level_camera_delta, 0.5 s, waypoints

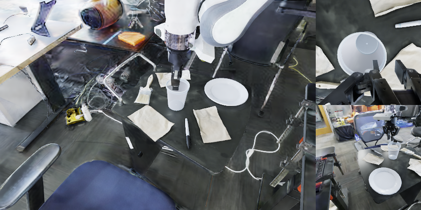R 65 449 569, 2 100 10, -17 10 -98, 32. Camera 599, 0 70 72, 100 0 0

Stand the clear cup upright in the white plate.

R502535500501500500501
